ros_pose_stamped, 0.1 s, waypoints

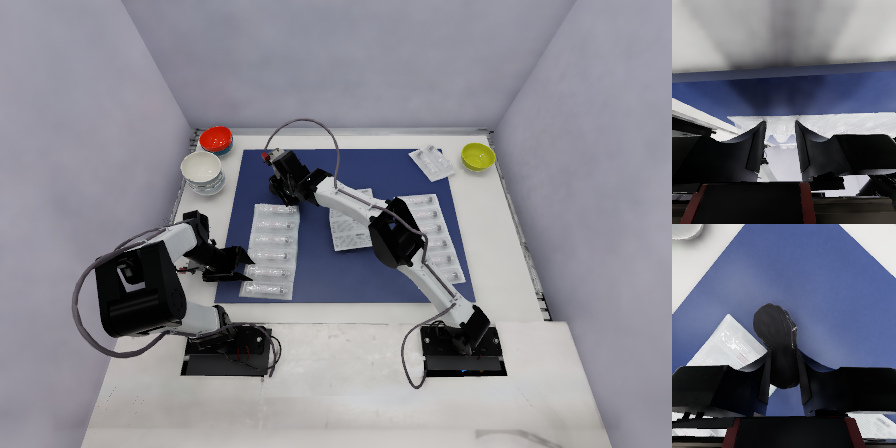R 441 172 47, 55 45 -70, 66 -75 3, 36. L 186 274 20, 0 -29 -96, 100 -3 0, 44. Camera -113 14 851, 48 0 -88, 0 -100 0
right_pose: {position: {x: 0.4406, y: 0.1718, z: 0.0467}, orientation: {x: -0.862, y: -0.329, z: -0.365, w: 0.122}}
right_gripper: {position: 0.0358}
left_pose: {position: {x: 0.1862, y: 0.2742, z: 0.0198}, orientation: {x: 0.711, y: 0.688, z: -0.104, w: 0.104}}
left_gripper: {position: 0.0442}

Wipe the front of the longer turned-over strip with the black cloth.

right_pose: {position: {x: 0.4506, y: 0.1619, z: 0.0767}, orientation: {x: -0.860, y: -0.343, z: -0.352, w: 0.138}}
right_gripper: {position: 0.0254}
left_pose: {position: {x: 0.1862, y: 0.2742, z: 0.0398}, orientation: {x: 0.710, y: 0.691, z: -0.109, w: 0.084}}
left_gripper: {position: 0.0445}
